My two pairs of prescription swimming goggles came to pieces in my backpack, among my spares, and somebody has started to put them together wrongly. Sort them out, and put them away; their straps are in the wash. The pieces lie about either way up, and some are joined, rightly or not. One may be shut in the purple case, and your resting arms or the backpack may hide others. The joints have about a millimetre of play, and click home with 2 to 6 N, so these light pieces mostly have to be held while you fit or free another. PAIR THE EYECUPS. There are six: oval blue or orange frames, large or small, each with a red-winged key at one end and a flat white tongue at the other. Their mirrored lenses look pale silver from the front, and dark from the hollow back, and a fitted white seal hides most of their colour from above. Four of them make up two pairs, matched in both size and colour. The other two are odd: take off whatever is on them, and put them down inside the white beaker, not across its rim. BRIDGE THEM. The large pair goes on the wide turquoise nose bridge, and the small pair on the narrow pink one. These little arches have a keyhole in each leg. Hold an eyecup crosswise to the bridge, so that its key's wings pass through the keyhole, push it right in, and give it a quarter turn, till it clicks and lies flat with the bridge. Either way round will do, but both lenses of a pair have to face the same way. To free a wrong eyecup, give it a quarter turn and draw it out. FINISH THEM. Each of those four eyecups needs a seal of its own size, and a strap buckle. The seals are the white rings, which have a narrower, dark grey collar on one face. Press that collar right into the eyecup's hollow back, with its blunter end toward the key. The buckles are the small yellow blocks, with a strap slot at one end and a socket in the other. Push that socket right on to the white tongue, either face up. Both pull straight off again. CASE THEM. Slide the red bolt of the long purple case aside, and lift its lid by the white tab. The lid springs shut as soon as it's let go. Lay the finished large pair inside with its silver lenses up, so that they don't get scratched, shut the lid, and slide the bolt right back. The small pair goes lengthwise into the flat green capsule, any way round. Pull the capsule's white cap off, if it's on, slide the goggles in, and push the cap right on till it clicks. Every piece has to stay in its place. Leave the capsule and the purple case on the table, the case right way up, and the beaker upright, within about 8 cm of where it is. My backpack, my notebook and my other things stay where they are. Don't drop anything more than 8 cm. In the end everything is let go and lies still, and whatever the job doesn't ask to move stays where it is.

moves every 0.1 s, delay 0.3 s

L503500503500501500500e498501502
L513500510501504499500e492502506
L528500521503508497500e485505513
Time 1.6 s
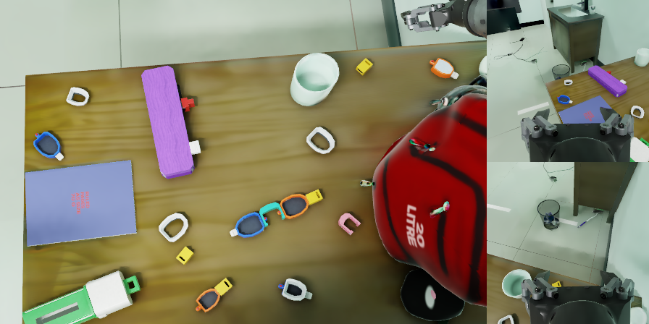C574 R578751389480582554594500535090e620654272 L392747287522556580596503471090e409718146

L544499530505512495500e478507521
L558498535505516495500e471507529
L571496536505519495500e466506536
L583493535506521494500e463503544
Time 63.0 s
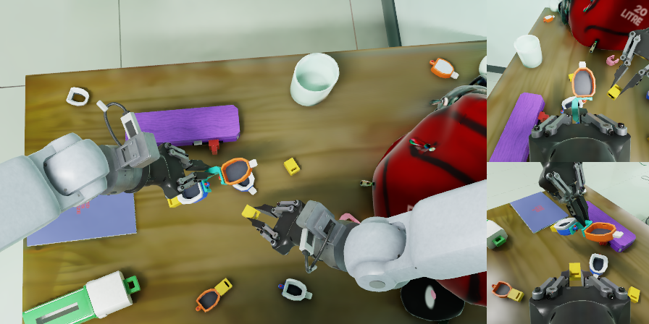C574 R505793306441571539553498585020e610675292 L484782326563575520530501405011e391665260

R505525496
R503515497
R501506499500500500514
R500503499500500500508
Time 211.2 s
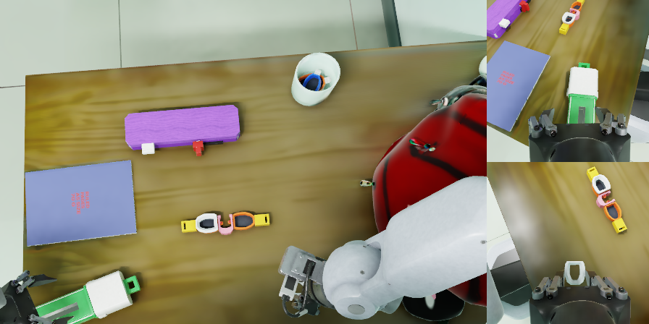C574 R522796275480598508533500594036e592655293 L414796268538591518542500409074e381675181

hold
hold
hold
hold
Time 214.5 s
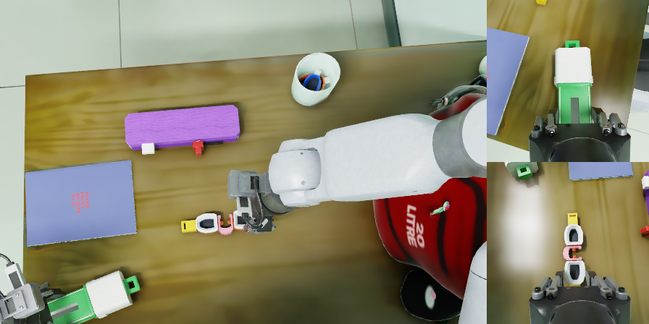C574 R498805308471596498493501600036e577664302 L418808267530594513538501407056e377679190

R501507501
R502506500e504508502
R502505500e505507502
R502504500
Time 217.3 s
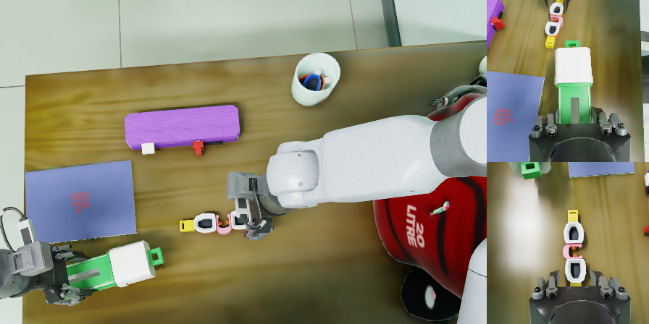C574 R499805308471596498494500600071e579666302 L433796287545589510522499403056e373690201

R459458492500496510500 L509495516501502497490
R451458492500496511500 L502497506
R450458491499496511500 L502497503
R454466493500496510500 L501497502
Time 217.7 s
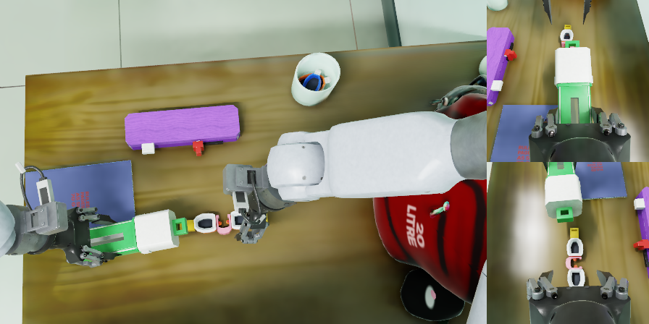C574 R490790307463593496491500600079e581660299 L441794298552585508515500401056e371699212

R458474496500497509500 L501497502
R471490497500498505500 L501497502
R482502498 L502497501
R491504499 L501498501
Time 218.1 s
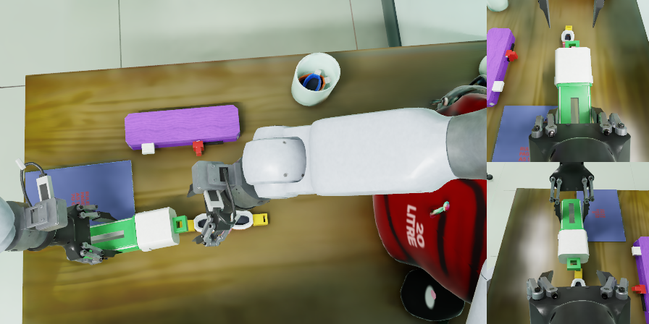C574 R472777303450587493485500599079e579658299 L441794298552585508515500401056e371699213

R495500500e503508503
R497498501e505506502
R498498501
R499498501
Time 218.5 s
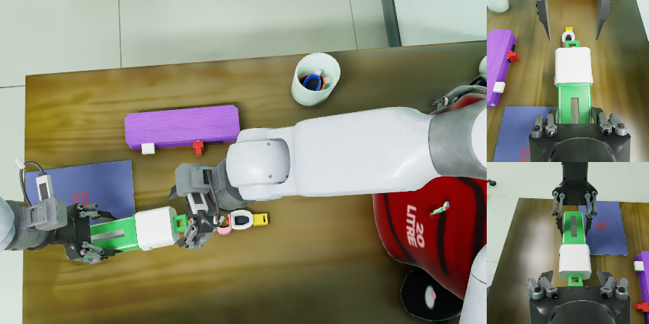C574 R467778302450586492484500599079e576660300 L441794299552585508515500401056e371699213

R499499501
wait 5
R497504500500500501500
R494509499
R490518498499500501500
R486524497
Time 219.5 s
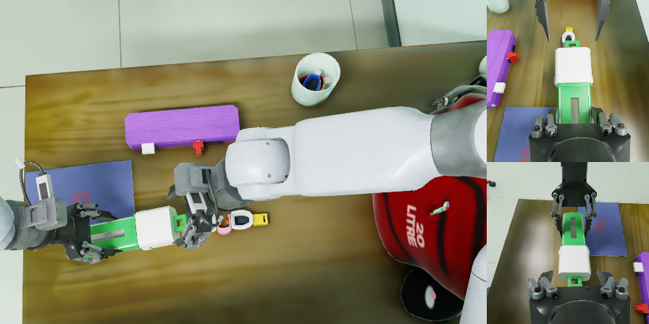C574 R466778302448585493485499599079e576662301 L441794299552585508515500401056e371699213

R488525498
R490521498e494525510
R494514499e501522507
R495507498
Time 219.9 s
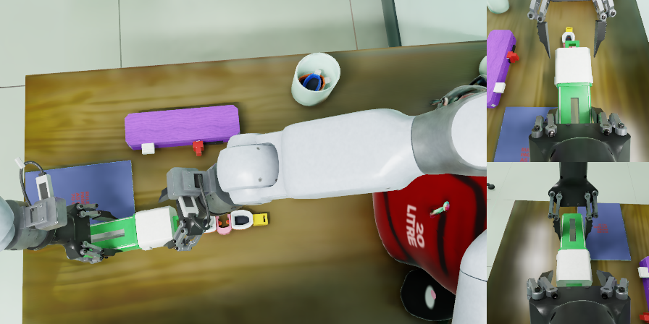C574 R461785301447585492485500599079e573668304 L441794299552585508515500401056e371699213

R498502500500501501460
R500501500500500500460
R500501498500500500460
R500501499500500500460
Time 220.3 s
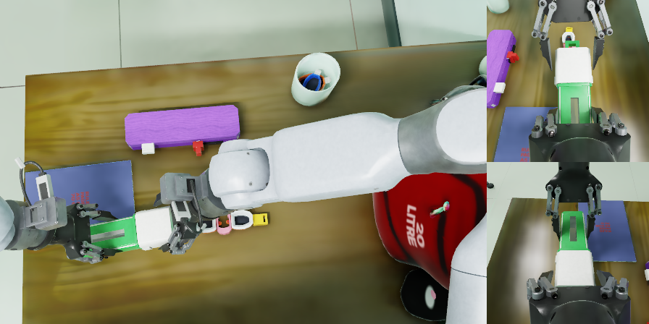C574 R459789302447585493486500599069e572673306 L441794299552585508515501401056e371699213

R500500499500500500460
R500500499500500500460
hold
hold
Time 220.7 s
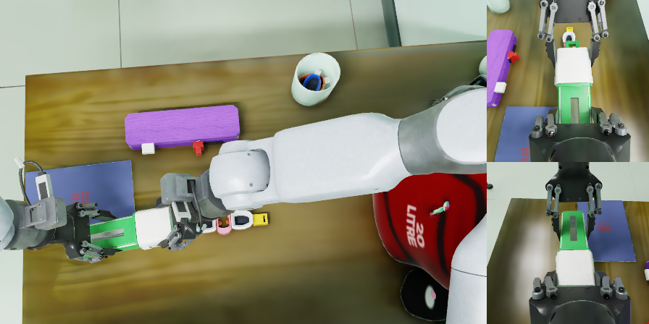C574 R459789301447585492486500599064e572674306 L441794299552585509515501401056e371699213

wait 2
R502500500
R503500500
R506499501
R508498502
R512498503
R513498503e513500498
R509499502e510502499
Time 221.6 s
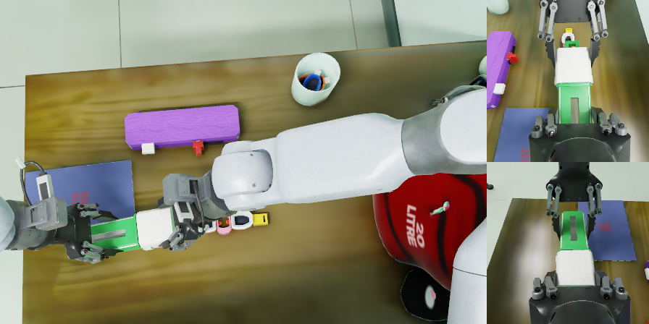C574 R461789301447584492486500599064e574674306 L442793299553585508515500401056e371699213

R506498501
R506498499
R508498500
R509498500
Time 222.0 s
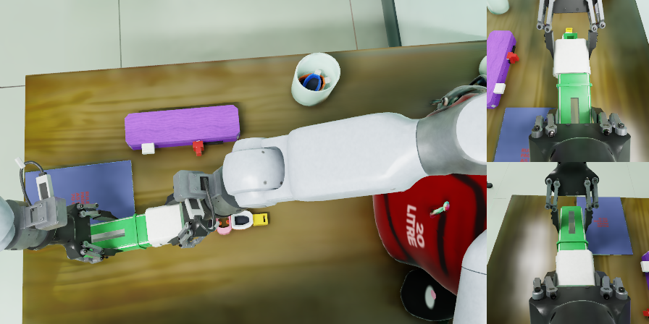C574 R464788302447585493486500599064e578673305 L442793299553585508515500401056e371699213

R506499500
R505499500
R505499500
R504500501
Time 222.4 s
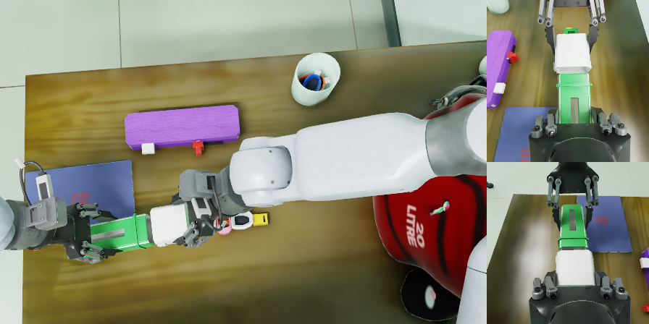C574 R467787302447585493486500599064e580673304 L442793299552585508515500401056e371699213

R502500500
hold
hold
R508503495500500501490
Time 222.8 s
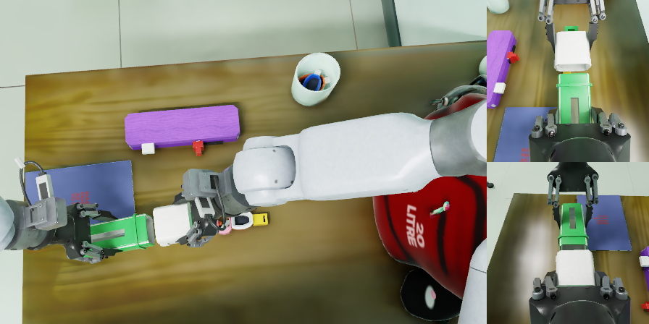C574 R468787303447585492486500599064e582673304 L442793299552585508515500401056e371699213

R514506491500500503490
R528514480499502505490
R539520471498503507490
R546524463497502508490
R546523462498502509490
R542525465497503508490
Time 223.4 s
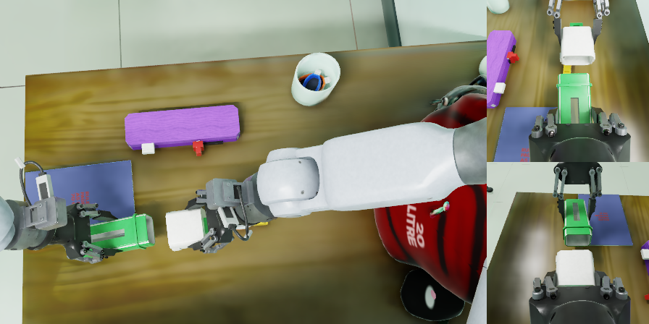C574 R478791298440580494488498599064e593676301 L442793299552585508515500401056e371699213

R537526468497502507490
R524525480498502504490
R513524489
R504515496
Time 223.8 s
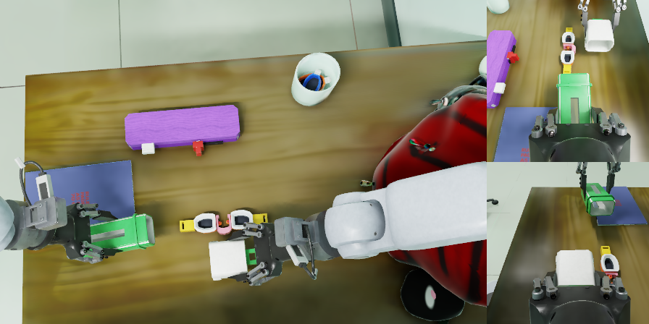C574 R494800286430571495491498600064e609684295 L442793299552585508515500401056e371699213

R502509500
R500504501500500500514
R501503501500500500508
R501502500500500500506
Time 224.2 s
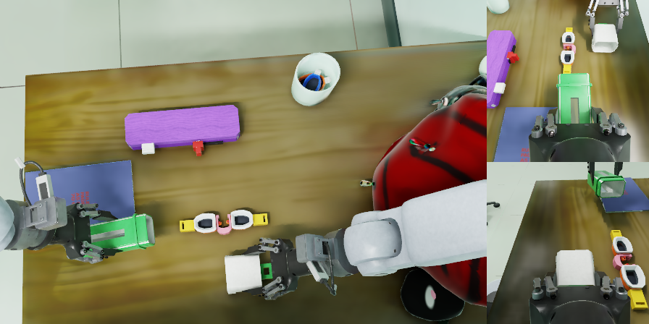C574 R497807283430571495492500600064e613689294 L442793299552585508515500401056e371699213

hold
hold
hold
hold
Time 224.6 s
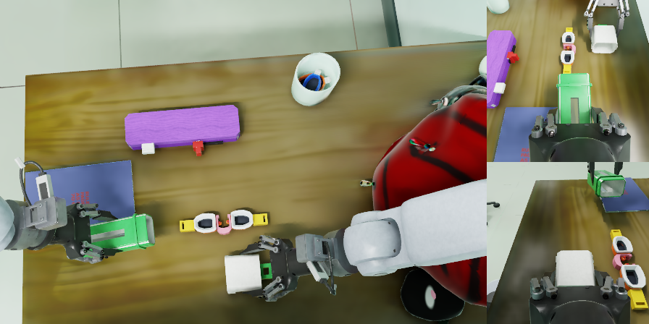C574 R498807283430571495492500600071e613689294 L442793299552585508515500401056e371699213

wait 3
R500493500
R500486500
R503471507500500498500
R506461514500500497500
R512466531502500494500
R519477542502500491500
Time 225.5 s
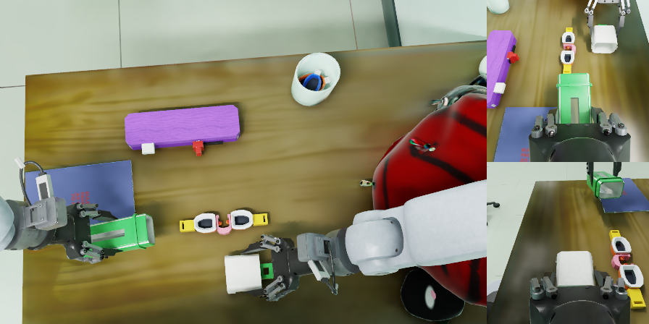C574 R499803283431572494493501600071e614685292 L442793299552585508515500401056e371699213

R521496550502501490462
R521512551502501490462
R517520539502501492472
R513521529502501495490
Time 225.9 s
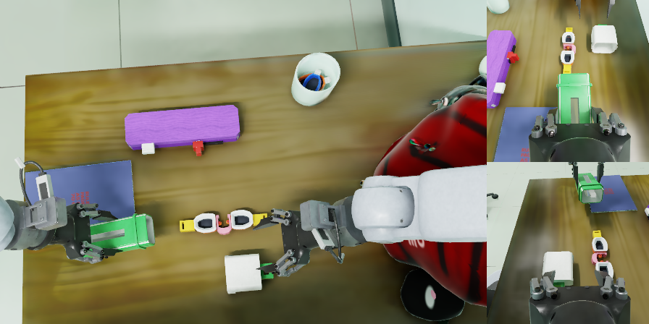C574 R506794297440580495493501600061e615675289 L442793299552585508515500401056e371699213

R507514511
R503505504
R500500499
hold
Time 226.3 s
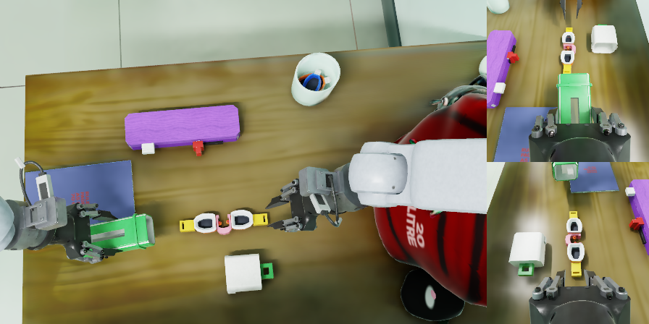C574 R511801309446584497494499600033e611674291 L442793299552585508515500401056e371699213

R498504499
R496509499
R493516500
R490520501
R490516501
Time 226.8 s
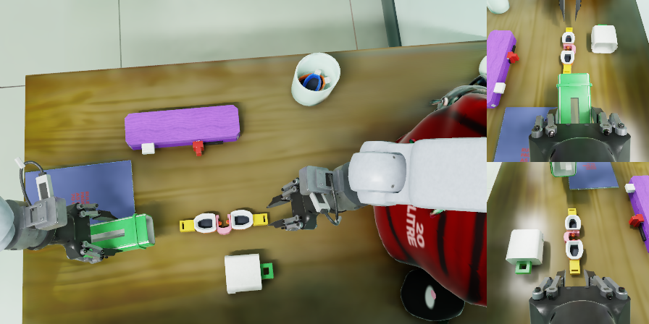C574 R510803309446584497494500600033e610676293 L442793299552585508515500401056e371699213

R492511501
R495504502
R497500501
R498498501
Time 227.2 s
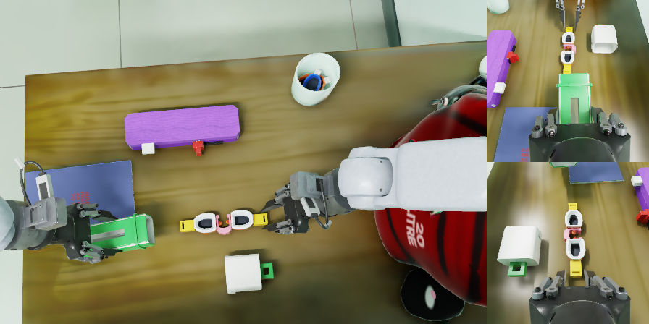C574 R507810309446584497493499600033e606680296 L442793299552585508515500401056e371699213

R498499501
R498499501
R498499501
hold
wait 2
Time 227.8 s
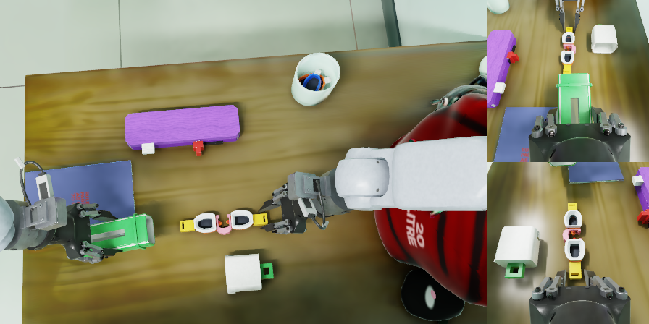C574 R507810309446584497493499600033e605680297 L442793299552585508515500401056e371699213

R500500500500500500467
R500500500499500500467
R500500500499500500478
R500500500500500500481
R500500499500500500481
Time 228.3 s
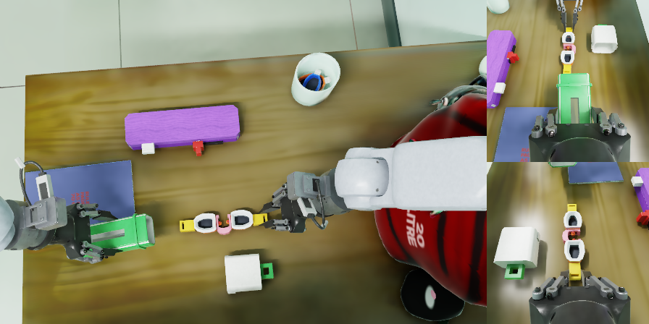C574 R507810309446584497494500600020e605680297 L442793299552585508515500401056e371699213

R500500499500500500481
hold
hold
hold
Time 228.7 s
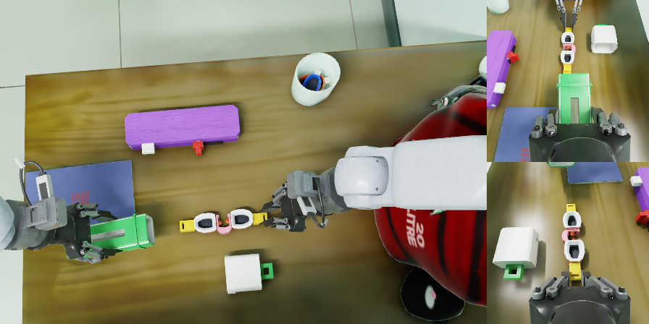C574 R507810309446584497494500600020e606680297 L442793299552585508515500401056e371699213

hold
R500496500
R500491500
R500481501
R499473501
R499469502501499499490
R499468501
R501466501501499495490
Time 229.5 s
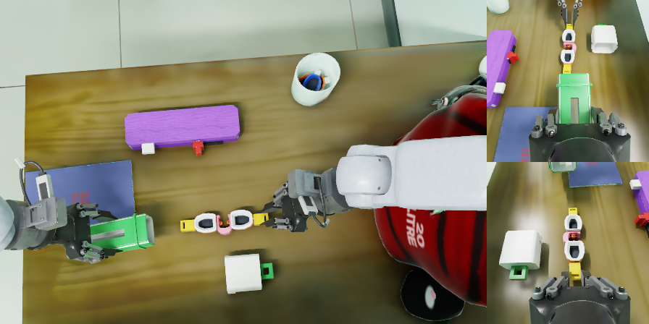C574 R507804309446584496494500600020e607676295 L442793299552585508515500401056e371699213

R503466500501498492490
R501464500502497491490
R503465500502497489490
R502468500502497490490e476459490
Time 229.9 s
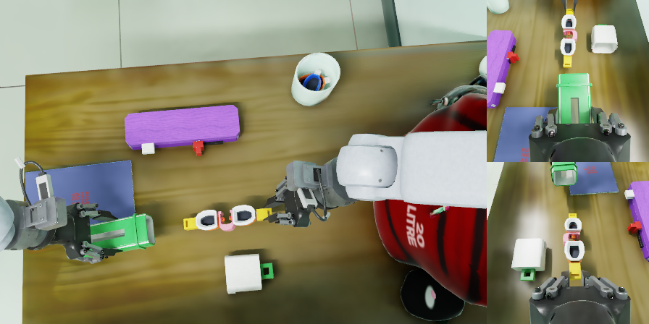C574 R508792308453588496492500600020e606666291 L442793299552585508515500401056e371699213

R501471501502497492490e474460489
R504483501501498495490
R502492502
R501498501e491490497
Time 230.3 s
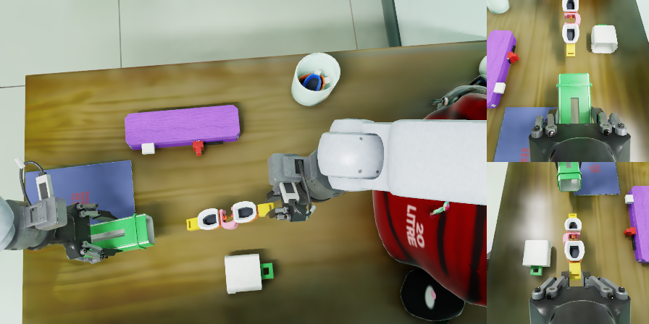C574 R509780308466594496488500599020e600653288 L442793299552585508515500401056e371699213

Re491491498
R502499502
R501499502
R500499502
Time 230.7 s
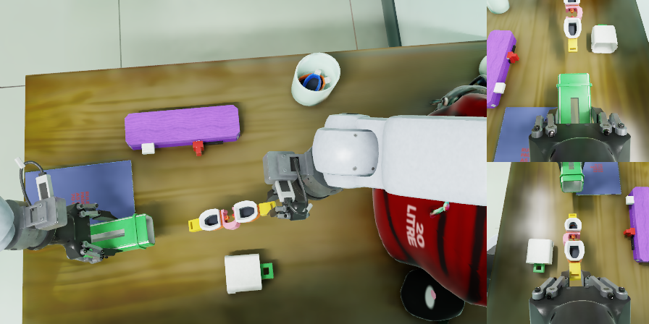C574 R509778307467594496487500599020e597648286 L442793299552585508515500401056e371699213

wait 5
R499501501500500501490 L502500500
R498501500499500504490 L504499500
R497503500498500508490 L512497501
R497505498498499511490e518513499 L519495502
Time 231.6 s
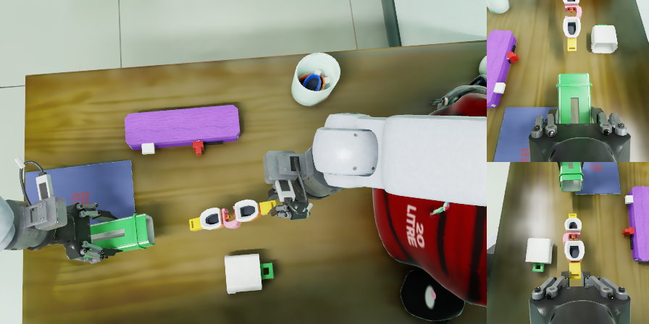C574 R509777308467594496488500599020e597648285 L441794299552585508515500401056e371699214

R496505498498499511490e515512500 L517495502
R495505497498500508490 L511496502
R493504497498500504490 L505497501
R492503498 L504497501
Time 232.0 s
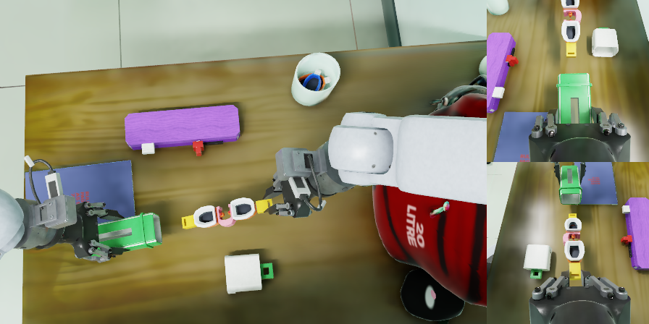C574 R507778308454589494486499599020e601651286 L446793299552585508515500401056e371700215

R492502498 L502498501
R493501498 L502498501
R496501498 L502498501
R498500499 L502498501
